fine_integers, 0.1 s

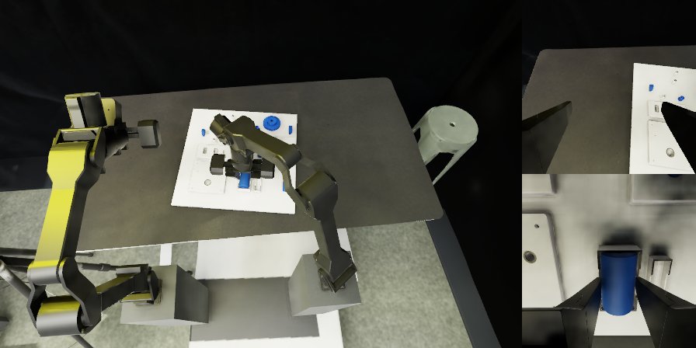R 312 -26 37, 0 0 -100, -15 -99 0, 28. L 352 246 265, 75 -1 -66, -2 -100 -1, 86. Camera -115 -49 865, 47 -3 -88, -8 -100 0
31199,-2571,3683,-31274,2429,12,2814,35165,24584,26475,28587,-348,12939,8600

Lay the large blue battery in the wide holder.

31220,-2615,3676,-31276,2429,15,4392,35165,24579,26483,28584,-350,12942,8600
